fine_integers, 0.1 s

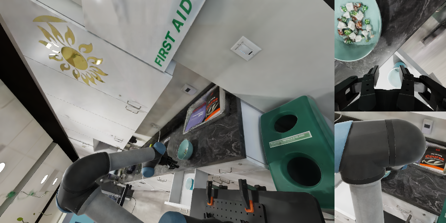R 345 415 309, 10 12 -99, -72 -68 -15, 38. Camera 59 -550 767, 57 79 -22, 24 -42 -88
34480,41532,30914,-27495,11868,-611,3780

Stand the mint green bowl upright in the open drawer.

39867,38225,30810,-28515,8389,-422,3799
